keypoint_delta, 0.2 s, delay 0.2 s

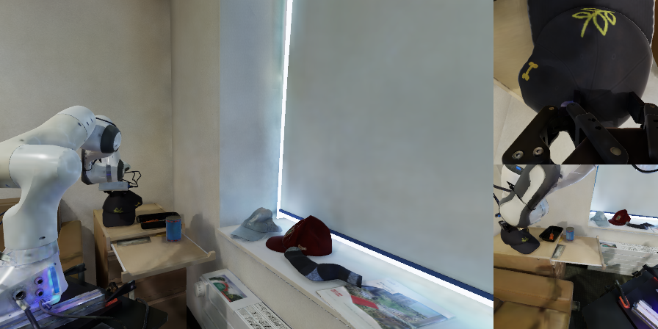R -712 374 1601, -17 80 57, -97 -3 -26, 54. Camera 516, 0 11 99, 100 -2 0

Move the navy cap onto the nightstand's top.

R492552507465495497542499516
